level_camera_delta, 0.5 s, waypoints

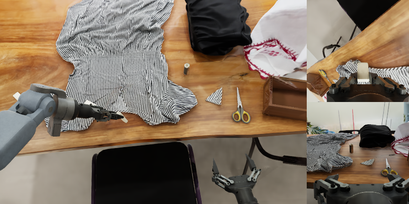R 208 859 273, -13 29 95, 99 0 14, 103. L -161 891 440, 73 65 18, -61 52 60, 25. Camera 966, -4 87 49, 100 4 0

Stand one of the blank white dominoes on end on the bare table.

L486508500524533517489
